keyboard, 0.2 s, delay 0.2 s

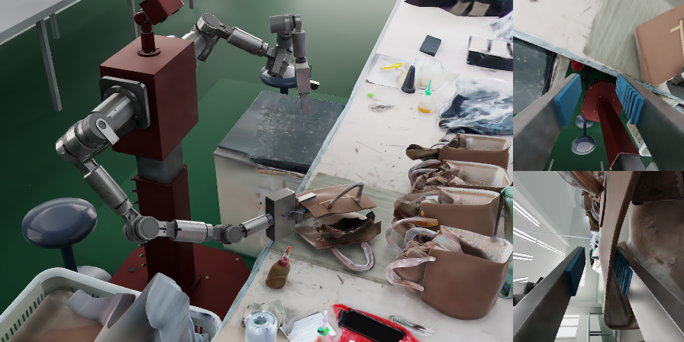R 171 1159 1524, 79 6 60, 3 99 -13, 33. L 167 1002 1852, 12 98 -13, 0 -13 -99, 41. Camera 1295, 0 56 83, 100 0 0

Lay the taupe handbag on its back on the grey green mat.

R> a9 r2 s8
